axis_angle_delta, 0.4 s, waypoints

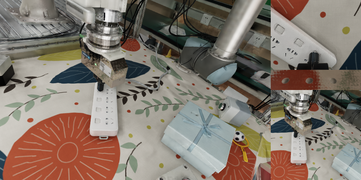R 506 -61 45, 0 0 -100, 1 -100 0, 0. Camera 754 252 368, -65 -46 -61, -69 69 21

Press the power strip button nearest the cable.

position: 0.0 0.0 -0.3; rotation: 0.08 -0.97 0.23 0.1
